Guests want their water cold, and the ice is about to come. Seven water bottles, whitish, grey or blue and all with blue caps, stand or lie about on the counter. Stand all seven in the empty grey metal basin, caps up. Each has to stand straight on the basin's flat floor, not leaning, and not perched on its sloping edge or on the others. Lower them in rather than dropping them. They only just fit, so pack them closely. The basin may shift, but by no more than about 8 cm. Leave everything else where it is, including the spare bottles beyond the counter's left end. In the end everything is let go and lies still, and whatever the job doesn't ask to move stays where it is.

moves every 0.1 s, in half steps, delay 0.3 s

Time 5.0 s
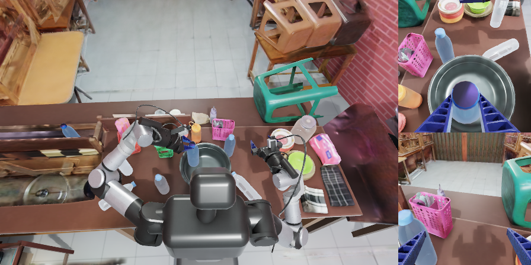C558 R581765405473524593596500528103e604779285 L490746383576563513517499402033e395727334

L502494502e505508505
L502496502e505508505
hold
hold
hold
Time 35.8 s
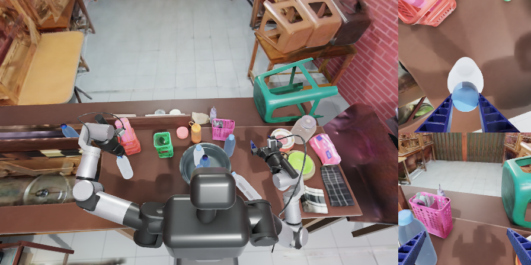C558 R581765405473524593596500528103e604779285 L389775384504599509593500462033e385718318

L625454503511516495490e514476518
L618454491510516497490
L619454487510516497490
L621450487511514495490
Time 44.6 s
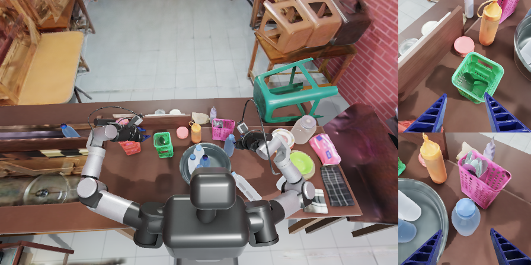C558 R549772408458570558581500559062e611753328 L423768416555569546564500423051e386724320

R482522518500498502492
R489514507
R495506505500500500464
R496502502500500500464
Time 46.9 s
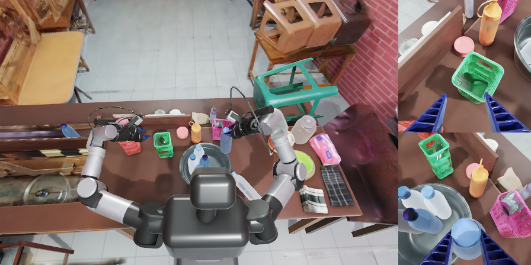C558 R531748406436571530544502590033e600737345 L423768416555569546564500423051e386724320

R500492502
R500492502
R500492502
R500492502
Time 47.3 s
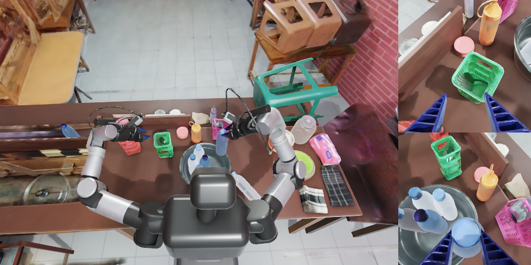C558 R527747403435571527539501592032e600735346 L423768416555569546564500423051e386724320

R498494500
hold
hold
hold
R492508497
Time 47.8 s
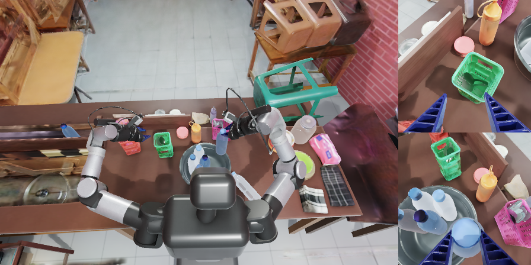C558 R527746403435571527539500592032e600735346 L423768416555569546564500423051e386724320

R485516494
R472542487500498502490
R464560484e510530487
R459572479e508534487
R461572481
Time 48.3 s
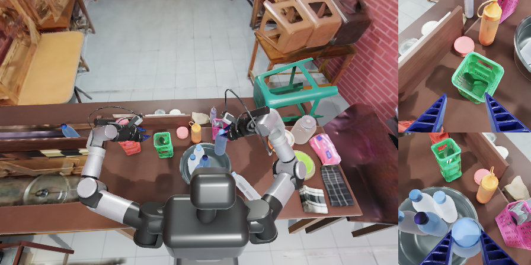C558 R525748403434570528539500592032e600737346 L423768416555569546564500423051e386724320

R463574480
R468574482
R478572487
R487568490
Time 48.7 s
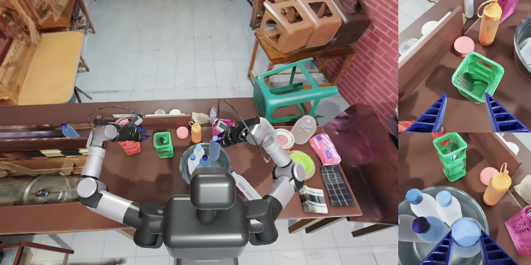C558 R517761400434569528539500592032e601744343 L423768416555569546564500423051e386724320

R493556495
R495544495
R498526496
R498516496
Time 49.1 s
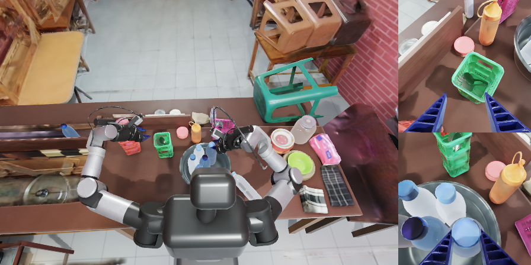C558 R513775398434570528539500592032e600751341 L423768416555569546564500423051e386724320

R498508498
R498506496
R500504498
R498504498
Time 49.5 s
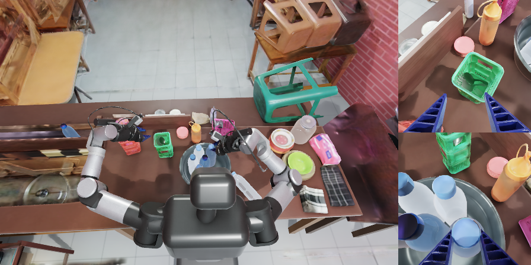C558 R513779398434570528539500592032e600754339 L423768416555569546564500423051e386724320

R498504498
R500504498
hold
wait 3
R500502500500500500520
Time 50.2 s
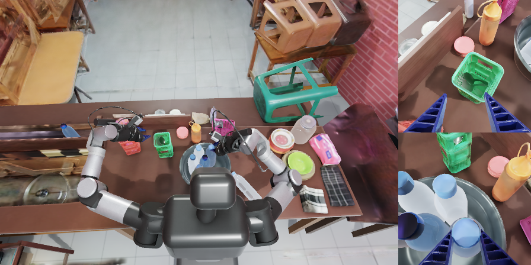C558 R513779398434570527539500592032e600754339 L423768416555569546564500423051e386724320

R500502500500500500520
R500504498500500500514
R502504498
R502504498
hold
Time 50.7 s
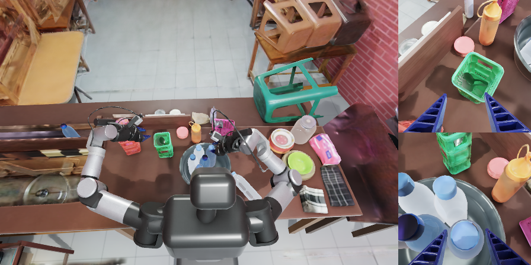C558 R512779398433569528539500592049e600754339 L423768416555569546564500423051e386724320

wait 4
R508486497
R517470494
R546456484502506500500
R573452473500510500500
R600468463500514498511
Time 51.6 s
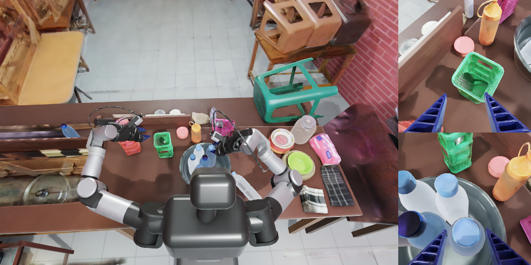C558 R513779397434570527538501592050e601754339 L423768416555569546564500423051e386724320

R616484459502518498511
R621496453500518500506
R623496453500518500500
R625496452500520498500
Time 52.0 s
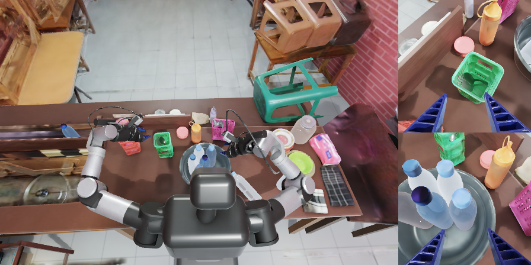C558 R527771392436570531544501590055e611748331 L423768416555569546564500423051e386724320

R623498453500520498500
R623498453500518500500
R623498451500518502500
R625496450500520502500
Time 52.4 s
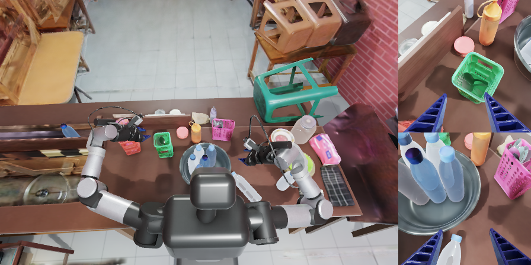C558 R553770382441570539556500583061e623747307 L423768416555569546564500423051e386724320

R625496450500520500500
R623496451502520500500e492492416
R621496449502520502500e494480416
R624500446500522502500
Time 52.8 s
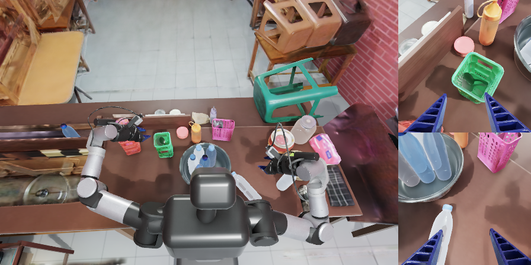C558 R582770369447571547566500575061e621754287 L423768416555569546564500423051e386724320

R622498445500520502500
R616496447500518502500e494470450
R613496450502518504500e498458452
R584498461500514502500
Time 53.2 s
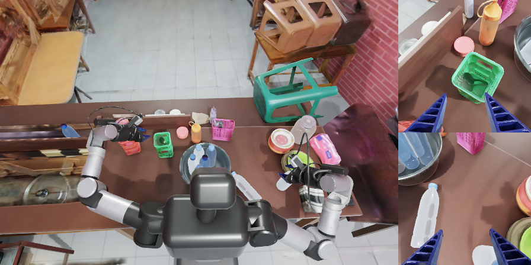C558 R607769358454570554576499565061e620752272 L423768416555569546564500423051e386724320

R553498475500510502500
R525498491
R510500497e501484488
Re501486490
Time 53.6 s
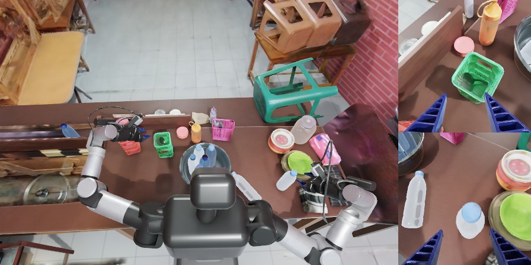C558 R626769349458569559582500558061e619747265 L423768416555569546564500423051e386724320

hold
hold
hold
hold
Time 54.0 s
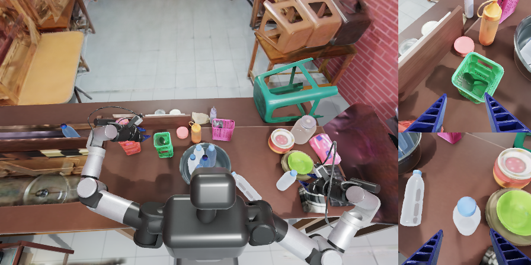C558 R628769348459569560582500557061e619745264 L423768416555569546564500423051e386724320

hold
R495508509
R490518517
R482534530
R475544539e498508500
R472540536500498500490e498506502
R477538527498498500490
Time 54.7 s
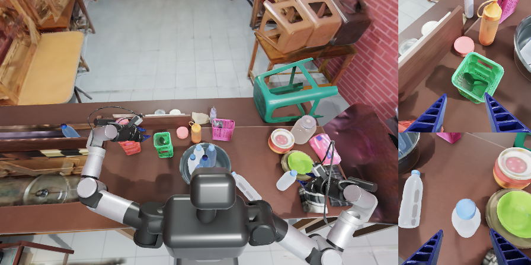C558 R627772351459569560583500556061e619747264 L423768416555569546564500423051e386724320

R484522520500500500492
R489512511
R497504506500500500464
R498502502500500500465
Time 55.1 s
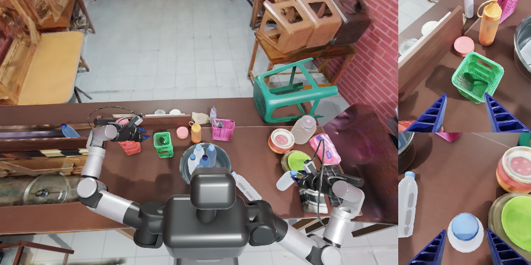C558 R623779358459569560582500557051e619749265 L423768416555569546564500423051e386724320

R500500502500500500478
R500500502500500500482
R500500500500500500482
R500500500500500500482
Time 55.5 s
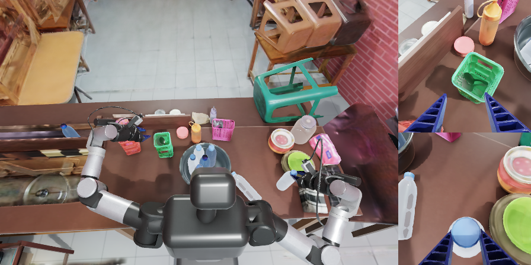C558 R622780359459569559582500557033e618749266 L423768416555569546564500423051e386724320

hold
R498490502
R496478502
R471468514502488500490
R447460527504476500490
R414468539502464500490
R395478545502456500490
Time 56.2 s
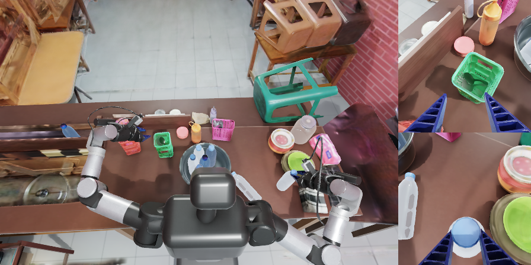C558 R621779359458570558582501557033e619748267 L423768416555569546564500423051e386724320

R382472543502452502490
R384464539502454502490
R385454530502454500490
R388448524502456500490e509460588
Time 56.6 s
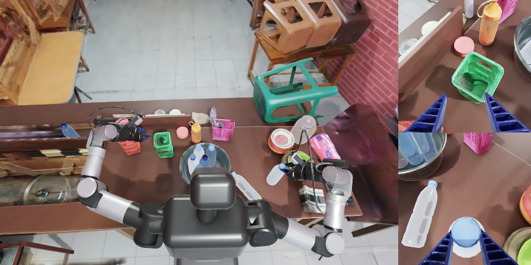C558 R603773366444569545564501577033e624743278 L423768416555569546564500423051e386724320

R389444518502458500490e502462584
R386440510502460502490
R388442504502466502490
R389444498502470500490
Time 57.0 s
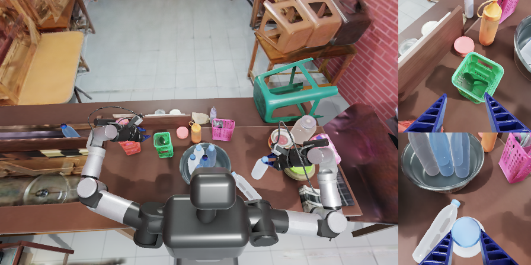C558 R579765372432569525535501594033e627734294 L423768416555569546564500423051e386724320

R386448492502474500490e481476573
R384452488502476500490e472510586
R381458484504478501490
R389462483504482501490
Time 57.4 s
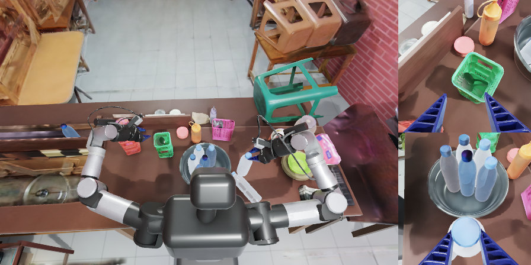C558 R556754372428569508513502599033e625722309 L423768416555569546564500423051e386724320

R418474486502488502490
R444480491502492502490
R473488497
R490492499
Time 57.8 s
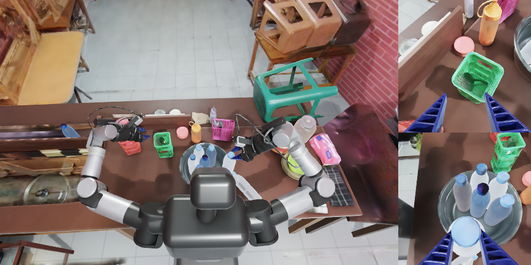C558 R534747369428569499500501600033e619724324 L423768416555569546564500423051e386724320

R498494502
R498494500
R498494500
R496494500
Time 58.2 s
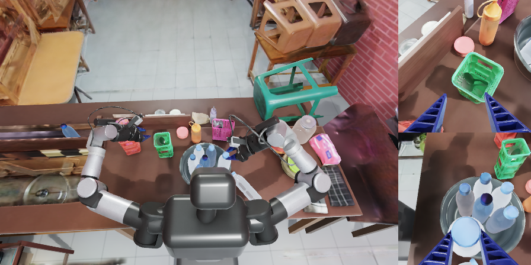C558 R529746368428569497497501600033e616724329 L423768416555569546564500423051e386724320

R498494500
R498496500
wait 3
R492508499
R484518500
R471544497
R463562494
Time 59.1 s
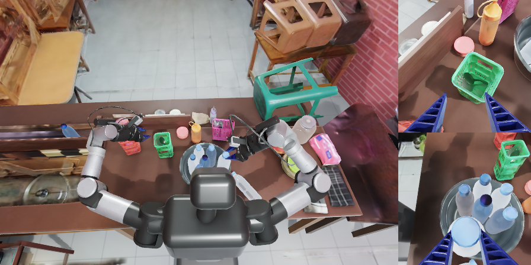C558 R528745368427569498497500600033e616725329 L423768416555569546564500423051e386724320

R459572491
R459572493
R463572493
R467572492
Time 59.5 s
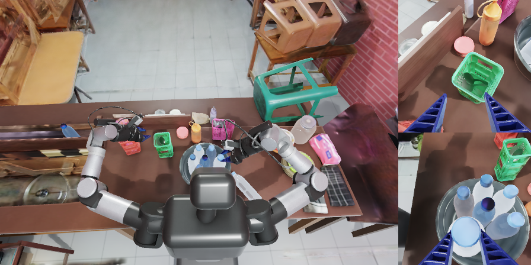C558 R522754368427569498498500600033e615729330 L423768416555569546564500423051e386724320

R477572493
R487568492e494544497
R493554495e496538497
R495540495
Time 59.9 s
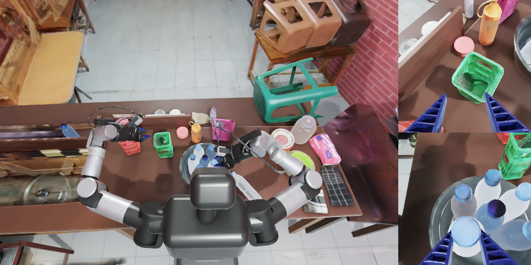C558 R515767368427569498498500600033e614735332 L423768416555569546564500423051e386724320

R498526498
R500516496
R500506498
R500504498
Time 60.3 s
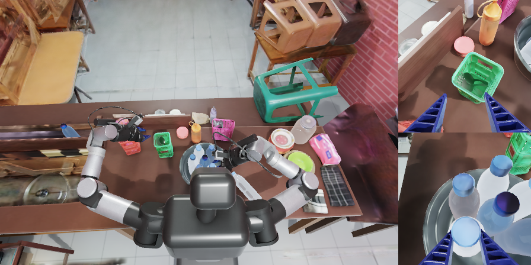C558 R513779368427569498497500600033e613742331 L423768416555569546564500423051e386724320

R500502498
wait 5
R500502498500500500519
R500502498500500500519
R500504500500500498514
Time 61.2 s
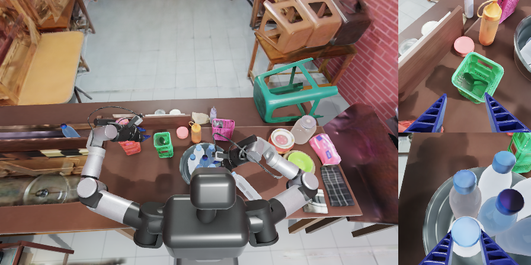C558 R513780367427569498497500600033e613743331 L423768416555569546564500423051e386724320

R502504500
R502504500
R504504500
R504504500
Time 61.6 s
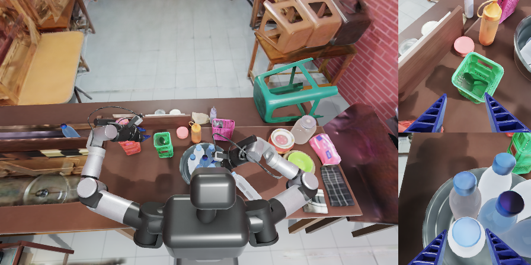C558 R513780367427569498497500600050e613743331 L423768416555569546564500423051e386724320

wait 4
R510486501
R518472500500502500500
R543484507497520494500
R567502508495534489500
R587542505490546481511
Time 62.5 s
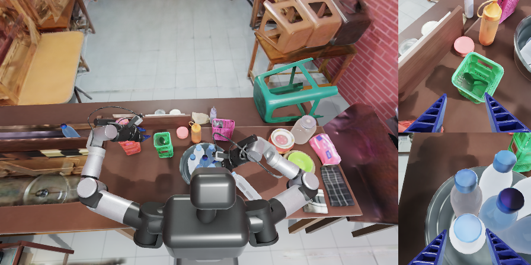C558 R514779367428569498497501600050e614741329 L423768416555569546564500423051e386724320

R597576504483556476511
R598590498477558477506
R596590496475558479500
R588588497476556483500e507504477
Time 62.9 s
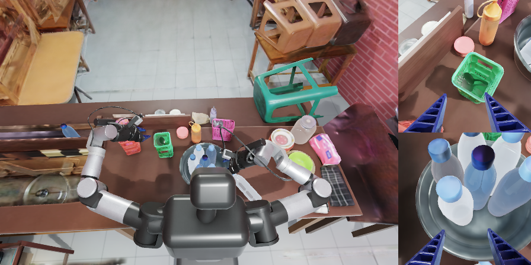C558 R527781369435575511522505597055e620733321 L423768416555569546564500423051e386724320

R580584496474554487500e504520485
R554562497481540492500
R534540500489526495500
R514518498494512499500
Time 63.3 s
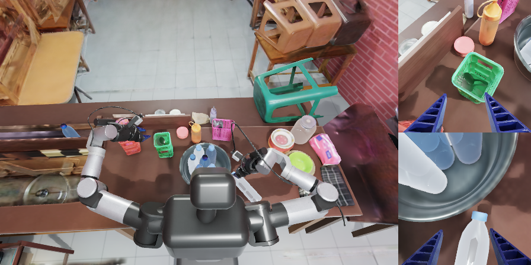C558 R548800370456587521563513577060e624729312 L423768416555569546564500423051e386724320

R502506500
hold
hold
hold
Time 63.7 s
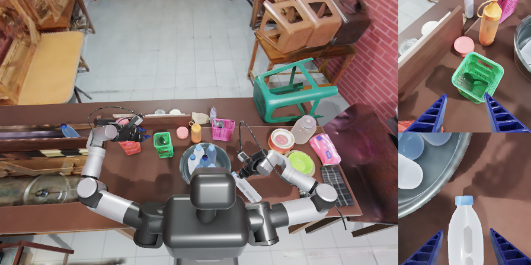C558 R557809370464591521579517559060e624731311 L423768416555569546564500423051e386724320

R494508503
R491518505
R483538508502500502500
R475554513
R471562512500500500496
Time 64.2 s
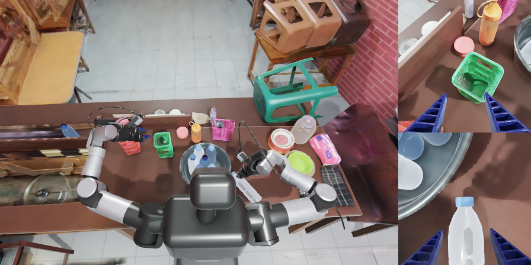C558 R556810370464591521578517560060e624732312 L423768416555569546564500423051e386724320

R474560515
R477548511500500502492
R483540508500502502493
R491524505500500500495
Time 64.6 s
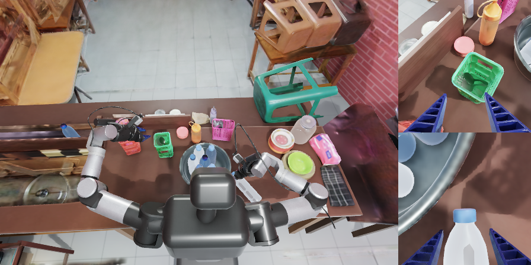C558 R551822373464591522578516560059e621744315 L423768416555569546564500423051e386724320

R494514501
R499504504502500500463
R498502502500500500464
R498502500500500500477
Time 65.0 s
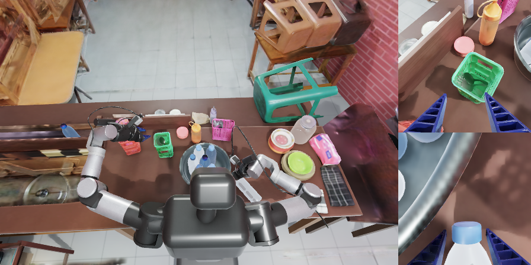C558 R549829374464591522578517560051e618750317 L423768416555569546564500423051e386724320

R498500500500500500482
R498500500500500500483
R498500500500500500483
R498486502
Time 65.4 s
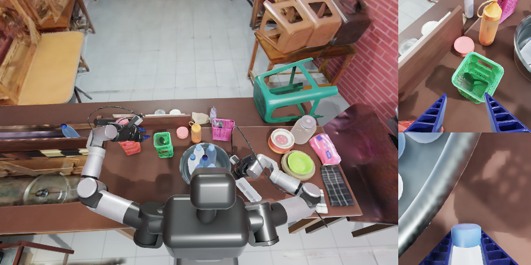C558 R549829375464591522578516560032e618751317 L423768416555569546564500423051e386724320

R500472502
R503436506503498496490
R505408509505498491490
R503386512505496489490
R509378507502498486490
R514378498500500482490
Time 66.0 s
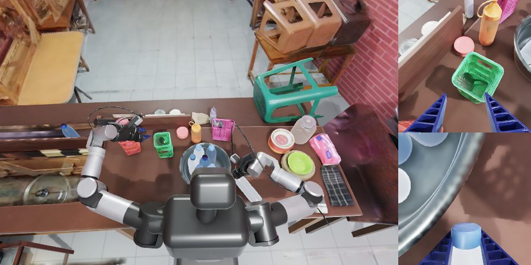C558 R549821374466592522579515560033e619746319 L423768416555569546564500423051e386724320

R519382490495502478490
R527402476494502481490e487454528
R532418468494504483490
R537438457497504488490
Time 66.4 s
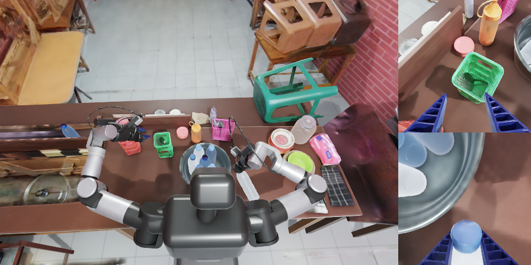C558 R552798372478596519580507560033e618735325 L423768416555569546564500423051e386724320

R533444460501502496490
R517442476508502501490e518432453
R498434496513502504490e511436462
R475422525515500506490
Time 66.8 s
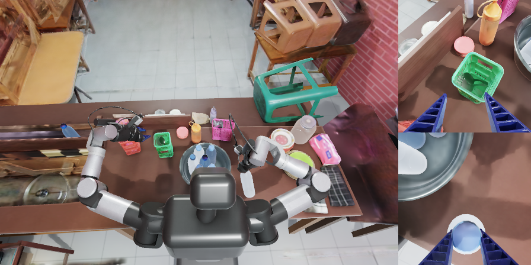C558 R558784365488598514582502558033e618726327 L423768416555569546564500423051e386724320

R456414548515500510490
R445402559518498514490
R447398559520498512490
R441410560520496514490e466466536
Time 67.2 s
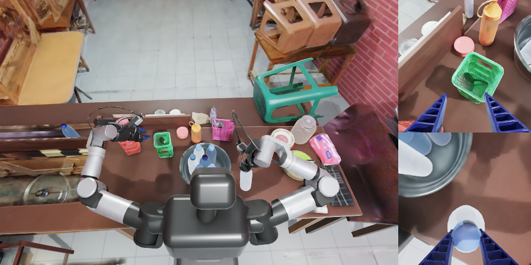C558 R557769365485597521582500557033e618716323 L423768416555569546564500423051e386724320

R437424558520496514490e469464528
R449450543515498510490
R462470531511498507490
R484488514
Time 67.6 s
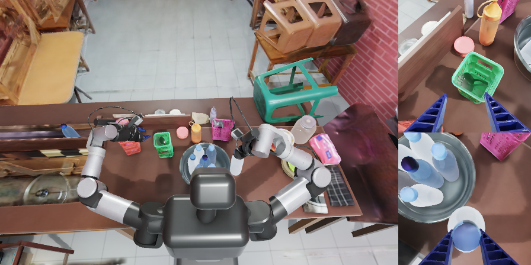C558 R545751377476591533581500559033e612713332 L423768416555569546564500423051e386724320

R495492507e501488494
R498494502e503488492
R498492502
R498494502
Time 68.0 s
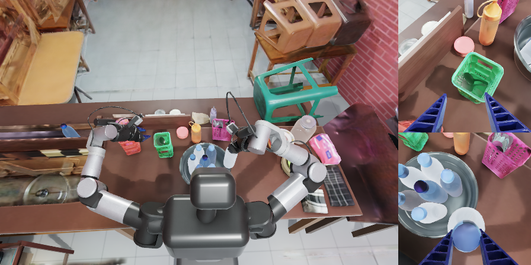C558 R539747381472589537580500560032e608711336 L423768416555569546564500423051e386724320

R498494502
R500494502
R500496502
hold
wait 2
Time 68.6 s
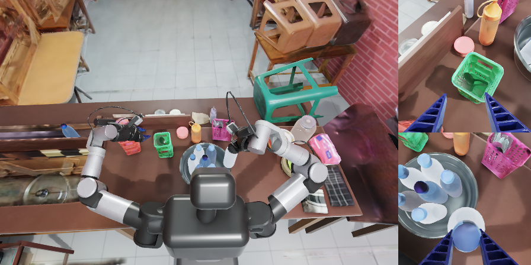C558 R539746382472588537580500560032e608710336 L423768416555569546564500423051e386724320

hold
R490506501
R480514500
R462536501496500499490
R452552502
R450564500e475510527
R456570499498498498490e479512523
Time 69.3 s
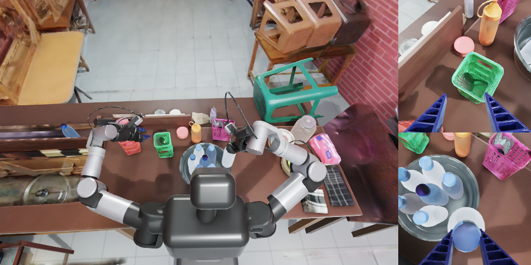C558 R536748382472588538581500559032e607710337 L423768416555569546564500423051e386724320

R464574498
R468574498
R479574496
R487572496
